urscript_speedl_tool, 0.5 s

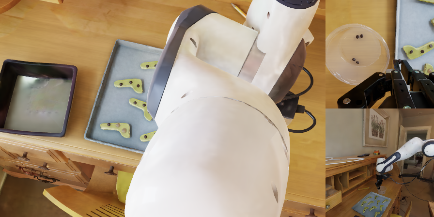R 161 754 334, -1 100 3, -97 -2 24, 6. Camera 843, 0 93 36, 100 0 0

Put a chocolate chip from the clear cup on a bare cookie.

speedl(in_tool([-0.037, 0.254, 0.051, -0.06, -0.06, 1.03]), a=5)
rq_move(254)
